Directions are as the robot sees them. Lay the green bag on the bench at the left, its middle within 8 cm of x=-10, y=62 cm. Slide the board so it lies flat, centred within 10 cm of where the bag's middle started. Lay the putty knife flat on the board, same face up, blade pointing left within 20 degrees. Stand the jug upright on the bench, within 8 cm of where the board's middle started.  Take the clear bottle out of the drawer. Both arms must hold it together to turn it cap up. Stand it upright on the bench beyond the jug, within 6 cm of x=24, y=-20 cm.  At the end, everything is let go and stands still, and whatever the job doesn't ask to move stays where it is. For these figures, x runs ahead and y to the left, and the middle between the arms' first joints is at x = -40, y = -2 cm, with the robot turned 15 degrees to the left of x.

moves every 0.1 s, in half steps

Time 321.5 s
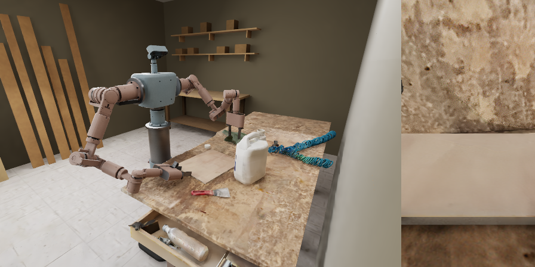C520 R473661527565534568572500430081e353624492 L560641621500600500568500426082e538600673

hold
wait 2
R498494492497502501500
R495490485
R505480459490506513500
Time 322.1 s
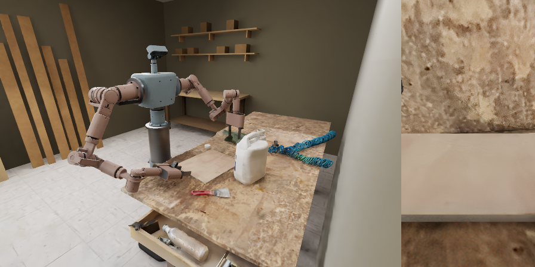C520 R473659525565537566571501429081e353622489 L560641621500600500568500426082e538600673

R516470437481512524500
R533462415469516529500
R542464404465518535500
R549458396463518536500
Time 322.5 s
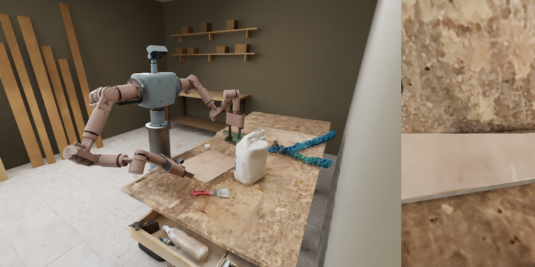C520 R479653507560564548558505419081e361612473 L560641621500600500568500426082e538600673

R550456397463518536500
R552454407468522535500
R549454415473526535500
R542462427481532533500
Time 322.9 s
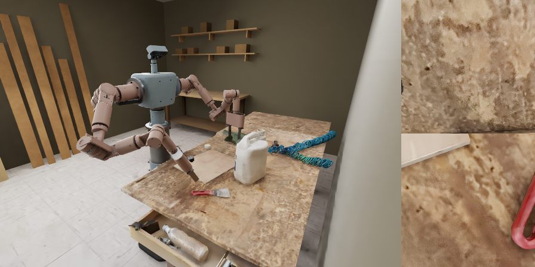C520 R488645488545587522540502408081e386599465 L560641621500600500568500426082e538600673

R538466439486538529500
R533470447488540528500
R532474454490538524500
R524480470493526517500
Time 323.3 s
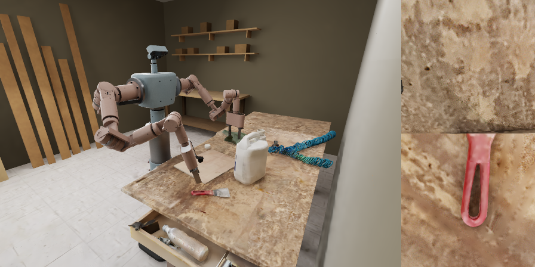C520 R493641477531595505514501401081e404590467 L560641621500600500568500426082e538600673

R515486483496514511500
R508492491500506504500
R503496499
hold
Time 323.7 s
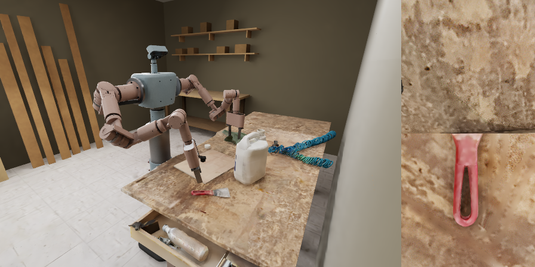C520 R495639475527596502507500400081e409587469 L560641621500600500568500426082e538600673

hold
R502514501500502500474
R503528502500502500474
R505554503499502502490
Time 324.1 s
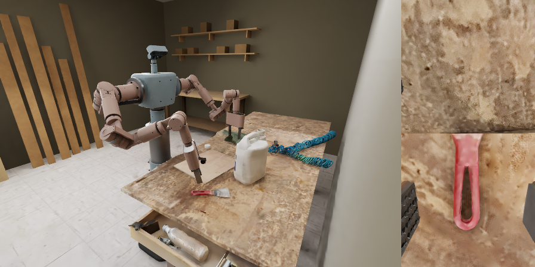C520 R495643475527596502506500400059e409589470 L560641621500600500568500426082e538600673

R508576507499504502500
R508578509
R511570509
R511556504
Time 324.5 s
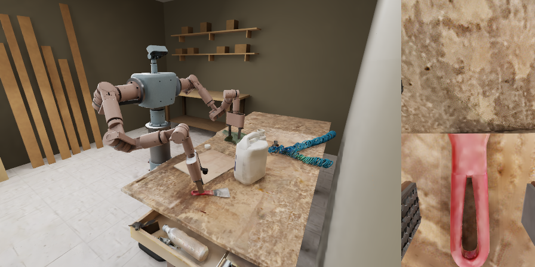C520 R497658476526596501504500400058e408594474 L560641621500600500568500426082e538600673

R510542503
R505526503
R503514502
R502506501
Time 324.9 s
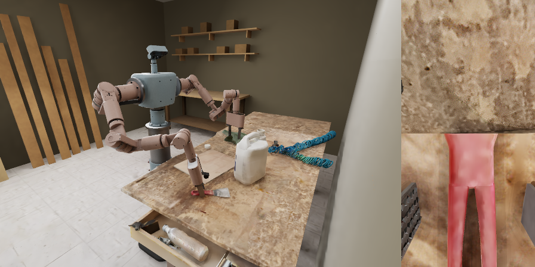C520 R499663476526597501504500400057e409596475 L560641621500600500568500426082e538600673

hold
hold
hold
R500500500500500500460
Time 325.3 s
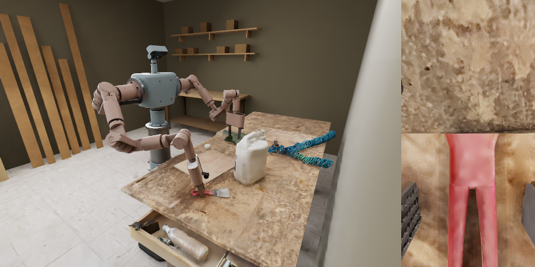C520 R499663476526597501504500400057e409596475 L560641621500600500568500426082e538600673

R500500500500500500460
R500500500500500500476
R500500500500500500483
R500500500500500500484
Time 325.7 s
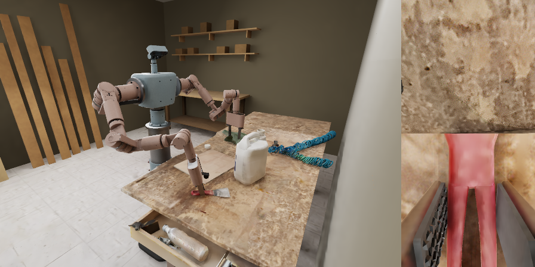C520 R498663476526597501504500400026e409596475 L560641621500600500568500426082e538600673

R500500500500500500484
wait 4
R500490500
R500478500
R500458521500492500490
R502440540499484497490
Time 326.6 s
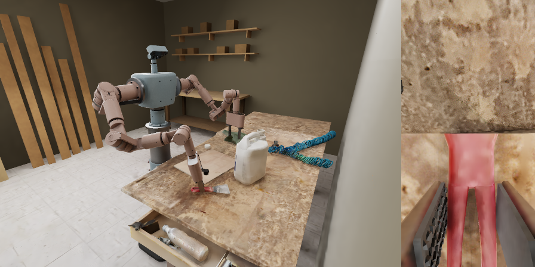C520 R498659478526597501507500400026e409595475 L560641621500600500568500426082e538600673

R505444575499472497490
R505456602500462500490
R504478620500460500490
R504494628500460500490
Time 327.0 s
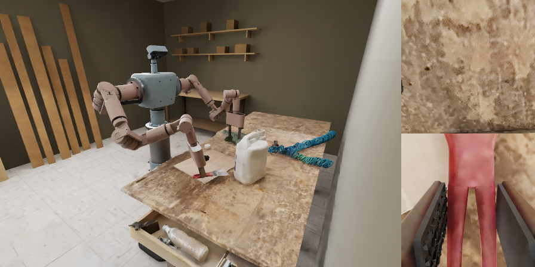C520 R499650500525596508534499406026e415593479 L560641621500600500568500426082e538600673

R504500632500458500490
R504502632500458500490
R503504629502460501490
R503506627502464501490
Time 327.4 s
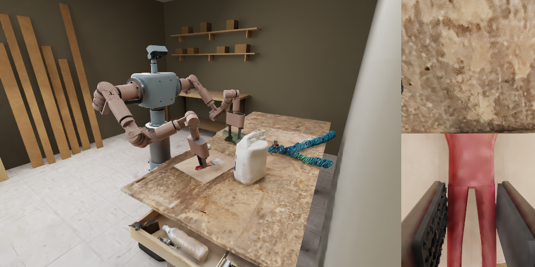C520 R500651528521596516561500421026e422595489 L560641621500600500568500426082e538600673

R503516606500476500490
R503528587500486500490
R501534566500494500490
R501536549
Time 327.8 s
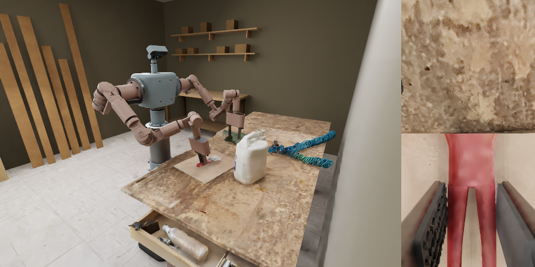C520 R501657544519597517568499427026e426597498 L560641621500600500568500426082e538600673

R500530528
R499524513
R500516504
R500510500
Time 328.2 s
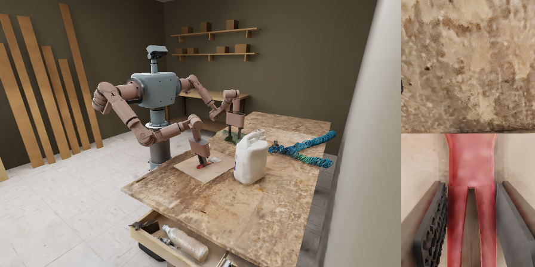C520 R501661547519597517568500427026e425599501 L560641621500600500568500426082e538600673

R500504500
hold
hold
hold
R498502499500500500539
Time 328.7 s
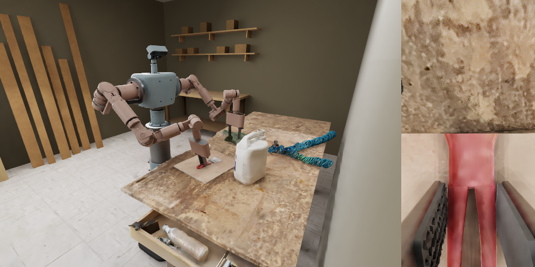C520 R501661547520596518568500427035e425599501 L560641621500600500568500426082e538600673

R498502499500500500539
R500494500500500500519
R500486500
R499466490501502498500
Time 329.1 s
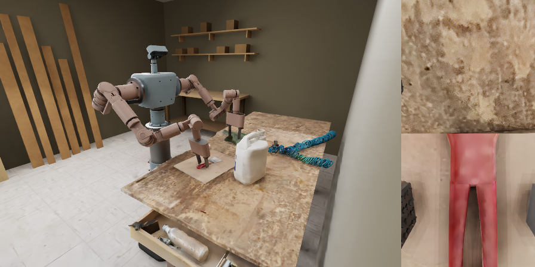C520 R500660547519597517568500427063e425599500 L560641621500600500568500426082e538600673

R496450479501506498500
R489452443503520499500
R484460412503532499500
R479470386503538499500
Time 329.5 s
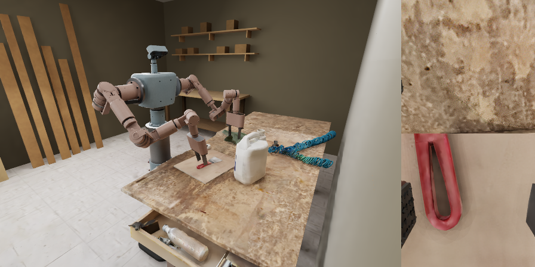C520 R498650534523596516554501416063e422598492 L560641621500600500568500426082e538600673

R476476375504540498500
R473488371504542498500
R473496371504542498500
R473502371504542498500
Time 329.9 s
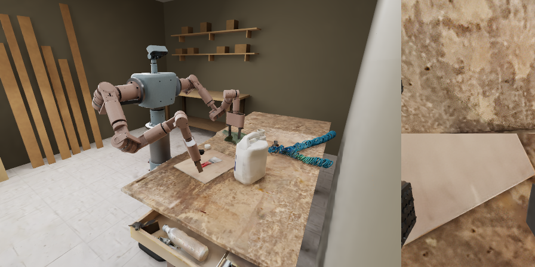C520 R493647507529595511525503403063e410599479 L560641621500600500568500426082e538600673

R472504370504544498500
R471504372503544499500
R471504372503542499500
R472504373504542498500
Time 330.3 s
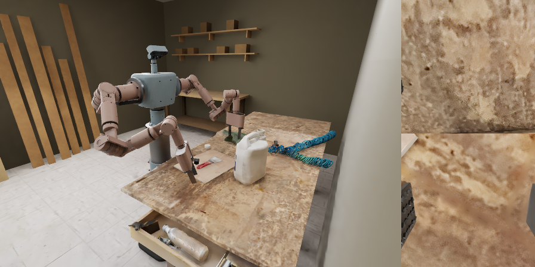C520 R487647481533594503494506400063e398599471 L560641621500600500568500426082e538600673

R471504372504542498500
R471504372504544498500
R472504373504544498500
R472504373503542499500
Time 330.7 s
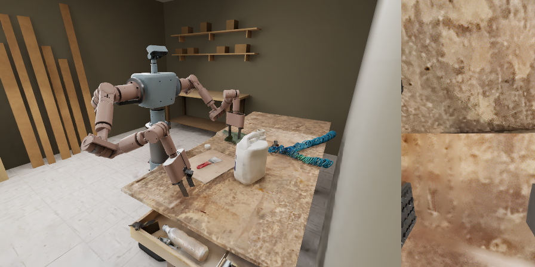C520 R482648455535594496463510408063e390598465 L560641621500600500568500426082e538600673

R472502373504542500500
R472504377505540499500
R473506380504540498500
R475518395501528498500
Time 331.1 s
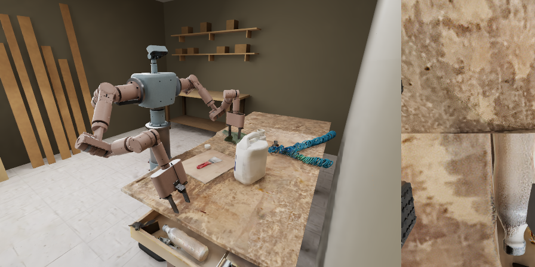C520 R476650430534594489438513423063e387595462 L560641621500600500568500426082e538600673

R481528410501516498500
R485536426501510498500
R487540439e510500503
R491532460
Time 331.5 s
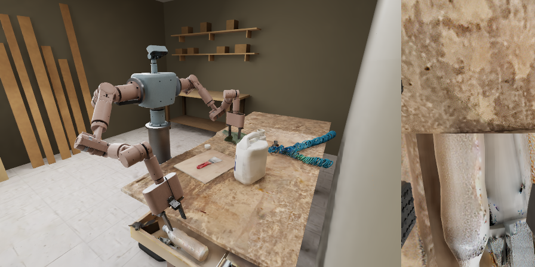C520 R473657414534593487434513426063e387594461 L560641621500600500568500426082e538600673

R495518476
R499508490
hold
hold
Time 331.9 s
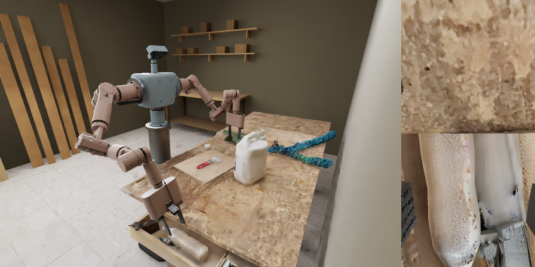C520 R472659412533593487433513427063e388594462 L560641621500600500568500426082e538600673

hold
hold
R506500497499498502460
R512500495497498501460
R528500496493498500460
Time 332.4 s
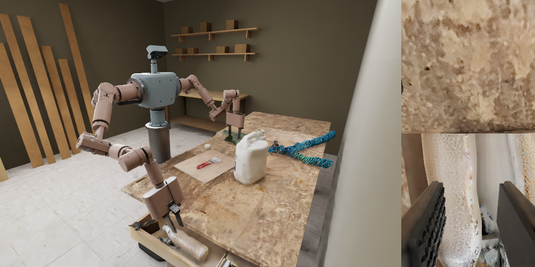C520 R475659412533593486434512426017e390594462 L560641621500600500568500426082e538600673

R538504494488496500472
R546502497489494498495
R547502495489494498500
R548502493487494499500
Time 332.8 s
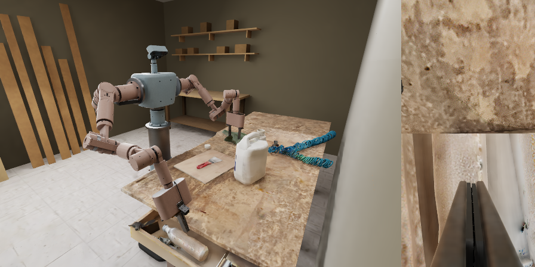C520 R484660410534591479437506423000e397593464 L560641621500600500568500426082e538600673

R550502494487494499500
R541512496491496499500
R534518497493496500500
R522532499
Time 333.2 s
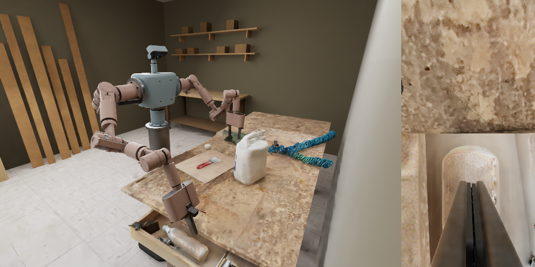C520 R491662408535590474439500420000e402592467 L560641621500600500568500426082e538600673

R511542502
R503540502
R501536503
R499522502
